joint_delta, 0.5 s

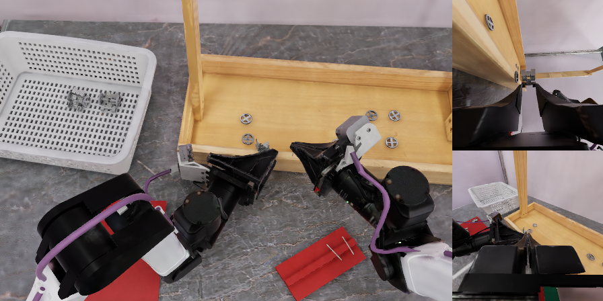R joints 18 85 24 60 -23 -1, 352 -110 160, 73 68 0, 68 -73 0, 0. L joints -48 130 46 83 -22 -89, 369 -64 80, 89 -45 -2, 1 -2 100, 31. Camera -23 -3 841, 47 2 -88, 3 -100 0

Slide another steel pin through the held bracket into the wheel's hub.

R500500500500500500499 L499499498494499498469
